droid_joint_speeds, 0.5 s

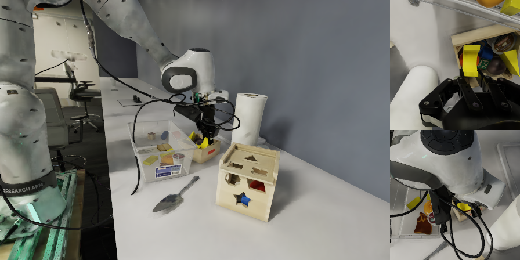R joints 22 6 -25 -131 19 150 -27, 581 -10 83, 25 13 -96, -19 98 8, 30. Camera 205 -629 374, 43 84 -33, 90 -44 5

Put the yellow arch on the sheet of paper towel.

[0.00, -0.04, 0.00, 0.00, -0.04, -0.03, 0.04, 1.00]
